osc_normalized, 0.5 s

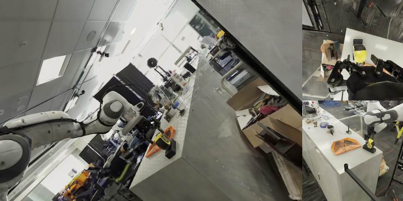R 565 215 101, 0 0 -100, -63 78 0, 83. Camera 228 -517 317, 55 83 -7, 52 -41 -75

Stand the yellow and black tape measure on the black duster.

[0.100, 0.086, 0.352, -0.003, -0.001, -0.002, -1.00]
